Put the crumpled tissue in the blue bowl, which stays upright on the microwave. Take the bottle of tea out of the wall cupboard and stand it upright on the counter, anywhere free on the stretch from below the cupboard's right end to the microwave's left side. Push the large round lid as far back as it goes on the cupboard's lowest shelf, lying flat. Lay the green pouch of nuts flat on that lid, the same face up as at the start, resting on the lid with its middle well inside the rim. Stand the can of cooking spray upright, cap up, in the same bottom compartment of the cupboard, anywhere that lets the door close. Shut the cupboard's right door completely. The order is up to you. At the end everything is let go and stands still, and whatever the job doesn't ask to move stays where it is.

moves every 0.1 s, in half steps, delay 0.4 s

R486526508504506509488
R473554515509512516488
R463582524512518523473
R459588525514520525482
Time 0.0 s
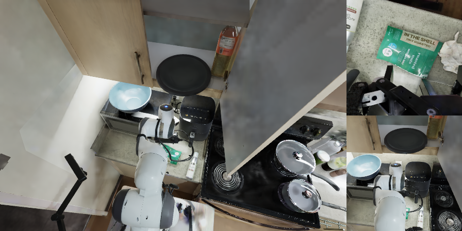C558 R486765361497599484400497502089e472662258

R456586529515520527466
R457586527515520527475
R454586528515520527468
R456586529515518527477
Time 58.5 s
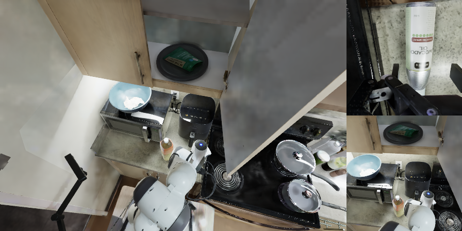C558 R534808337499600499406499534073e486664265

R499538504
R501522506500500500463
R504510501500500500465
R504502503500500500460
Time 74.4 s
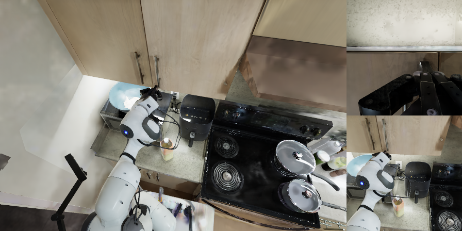C558 R475675409529525592405500530000e446668240

R501502504
R501502504
R501502504
R501502504
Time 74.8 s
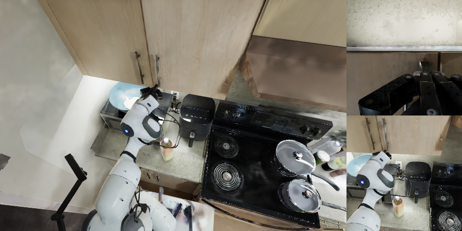C558 R475675410529525592405500530000e446668240

R501502504
R501502504
R501502504
R501502504
R501502504
R501502504
R495502473500500500516
R488502441500500500516
R481504403500500500535
R479506393498500500526
R483508414498500500532
R490506433498500500523
R497506471500500500514
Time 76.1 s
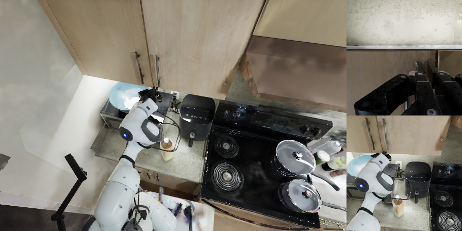C558 R473675403529524593405500530015e447670234

R500504490500500500505
R502506502
hold
hold
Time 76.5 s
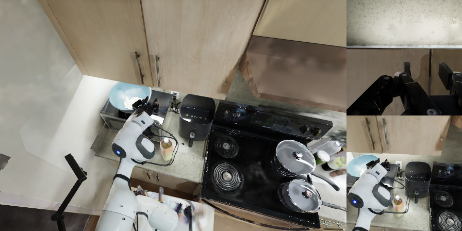C558 R470675386529524593405500530048e448677217

hold
hold
hold
hold
hold
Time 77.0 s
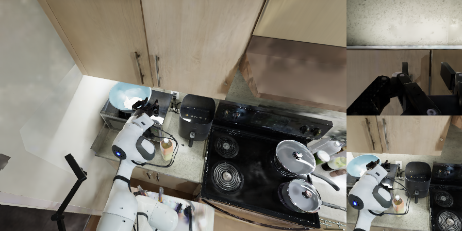C558 R470675386529524593405500530050e448678216

hold
hold
hold
hold
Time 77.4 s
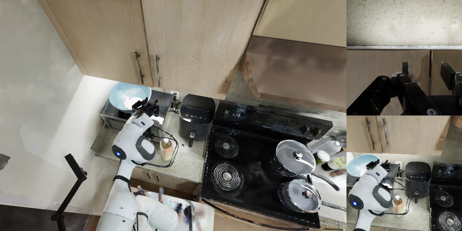C558 R470675386529524593405500530050e448678216

hold
hold
hold
hold
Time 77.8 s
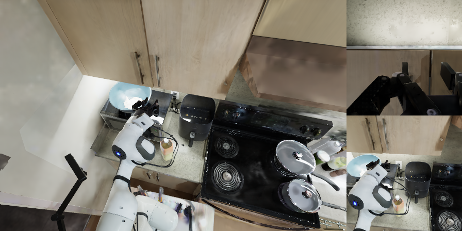C558 R470676386529524593405500530050e448678216

hold
hold
hold
hold
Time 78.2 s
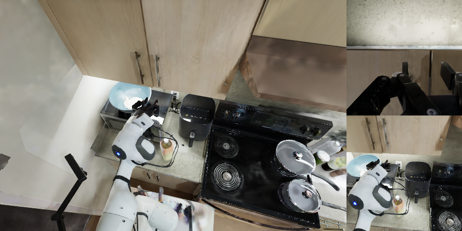C558 R470676386529524593405500530050e448678216

done
